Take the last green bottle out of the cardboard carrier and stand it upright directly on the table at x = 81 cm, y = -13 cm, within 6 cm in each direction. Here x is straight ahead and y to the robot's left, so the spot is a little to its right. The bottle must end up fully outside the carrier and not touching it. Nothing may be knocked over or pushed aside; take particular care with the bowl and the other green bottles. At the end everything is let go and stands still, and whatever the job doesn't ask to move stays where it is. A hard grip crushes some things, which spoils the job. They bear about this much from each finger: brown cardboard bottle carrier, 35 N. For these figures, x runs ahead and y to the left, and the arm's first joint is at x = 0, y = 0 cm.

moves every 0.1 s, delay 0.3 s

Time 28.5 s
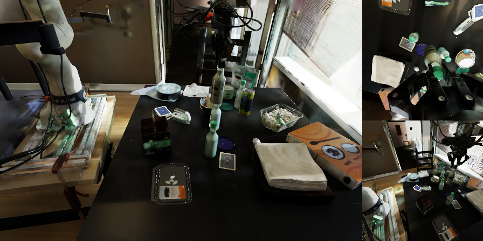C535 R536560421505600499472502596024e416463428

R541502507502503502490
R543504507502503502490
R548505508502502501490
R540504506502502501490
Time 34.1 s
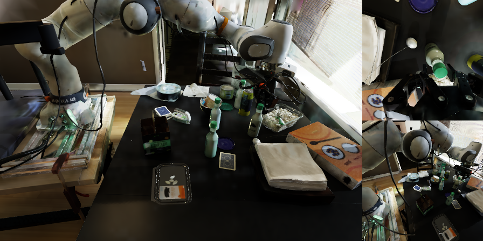C535 R588613433505600501474500597046e467521432

R495491499500500501526
R495481499500500501526
R491463499500500502540
R486447498500500502530
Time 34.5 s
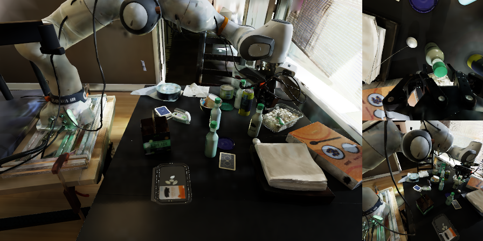C535 R588613433505600501474500596048e467521432

R479437497500500502522
R472434495500500502513
R469445494
R468457495
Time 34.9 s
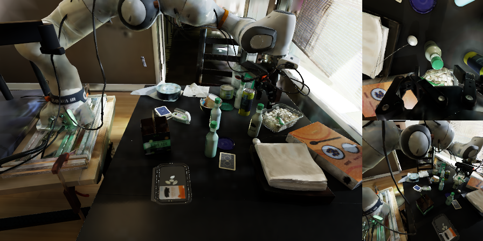C535 R588604433506600502473500596079e466517432

R473477496499501503500
R479492496498501503500
R484501497498500502500
R487504498
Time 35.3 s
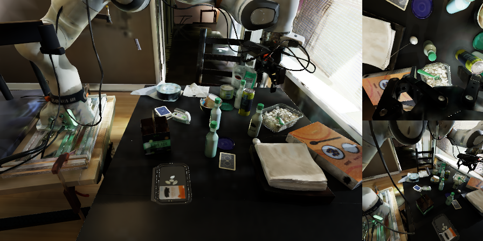C535 R584585433506600503473499596088e461504432

R490503498
R492501498
R494499498
R497499497
